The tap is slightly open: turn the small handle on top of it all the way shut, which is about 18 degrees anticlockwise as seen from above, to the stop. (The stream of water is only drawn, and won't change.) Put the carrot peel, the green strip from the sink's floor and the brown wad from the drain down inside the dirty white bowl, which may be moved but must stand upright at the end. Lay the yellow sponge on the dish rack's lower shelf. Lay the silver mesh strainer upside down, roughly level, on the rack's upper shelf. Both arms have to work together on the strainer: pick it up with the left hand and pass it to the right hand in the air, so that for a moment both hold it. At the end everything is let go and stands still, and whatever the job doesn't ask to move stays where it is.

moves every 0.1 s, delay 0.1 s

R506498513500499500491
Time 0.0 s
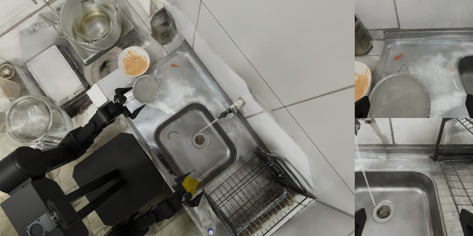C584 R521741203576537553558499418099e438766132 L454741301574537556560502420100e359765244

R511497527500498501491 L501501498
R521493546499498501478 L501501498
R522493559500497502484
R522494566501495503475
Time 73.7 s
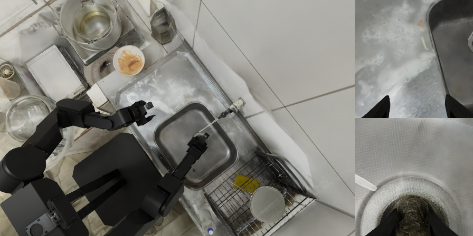C584 R535822251531586542580501439031e485737177 L468756287558576529544500410057e369741290

R501501499
hold
hold
hold
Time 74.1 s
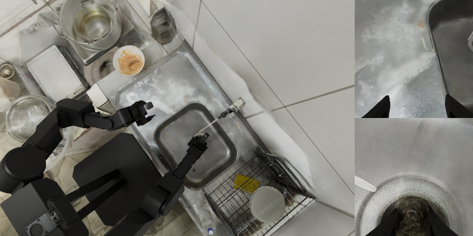C584 R535822251531586541579501439031e485737178 L468756287558576529544500410057e369741290

hold
hold
hold
hold
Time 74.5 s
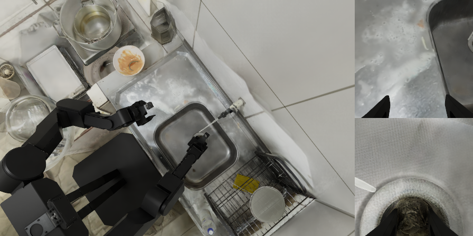C584 R535822251531586541579500439031e485737178 L468756287558576529544500410057e369741290

R500500500499500500495
R500500500500500500495
R500500500500500500490
R499500501500500500490
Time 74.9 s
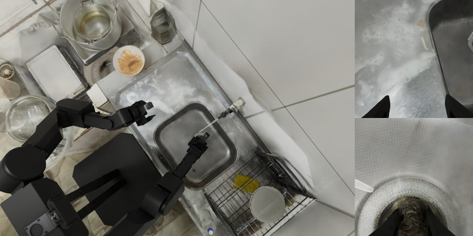C584 R535822251531586540579500439028e485736178 L468756287558576529544500410057e369741290

R499500501500500500495
R499500500500500500495
R500498500500500500495
R499495501500500500505
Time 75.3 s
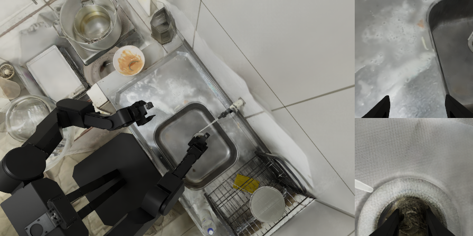C584 R535822251531586539579500438027e485736178 L468756287558576529544500410057e369741290

R498496503
R500497502
R503496501
R503496501
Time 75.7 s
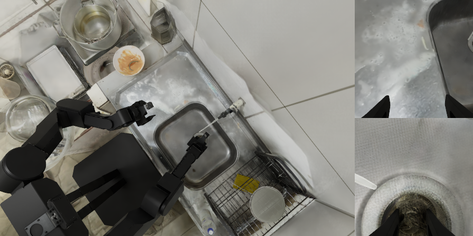C584 R534822251530587538579500438027e485737178 L468756287558576529544500410057e369741290

R503496501
R503496501
R503496501
R502497501
R500498502
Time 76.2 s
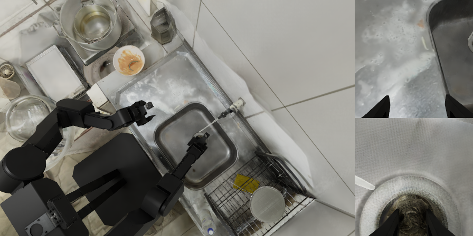C584 R535822251531587539579500438027e485737177 L468756287558576529544500410057e369741290

hold
hold
hold
R500497500
R500495500
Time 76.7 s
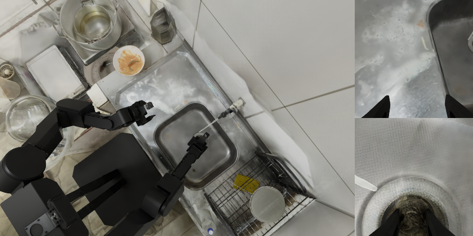C584 R534821251531587539579500439027e485738177 L468756287558576529544500410057e369741290

R501491500
R502488501
R502485503
R501483503
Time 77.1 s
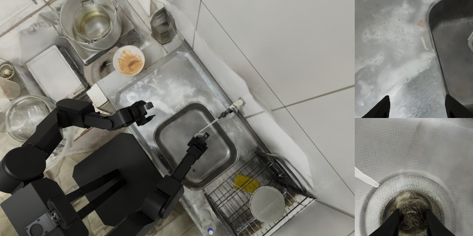C584 R534819250530587538579499439027e484740173 L468756287558576529544500410057e369741290

R497480503
R493478503501502500500
R477485504501506501500
R463491506500508502500
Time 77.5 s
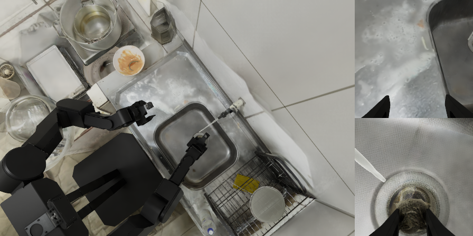C584 R533813249532588535577498436027e483743168 L468756287558576529544500410057e369741290

R449498508500508504500
R446498512500509504500
R445495518501508504500
R449494519502506504500
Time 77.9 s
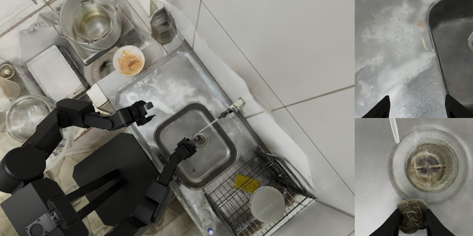C584 R517814246533591525565497424027e473751165 L468756287558576529544500410057e369741290

R461499514501503503500
R470503511501501502500
R476505509
R477506510
